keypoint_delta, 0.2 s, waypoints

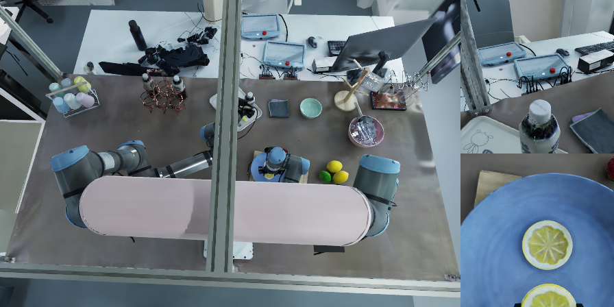R 206 1546 457, 0 100 0, 100 0 -4, 57. L 66 1394 817, 34 57 74, 91 0 -42, 87. Camera 1608, -1 94 35, 100 1 0

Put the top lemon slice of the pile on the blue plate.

R500520499510500500490500500 L500500500504500498496500502
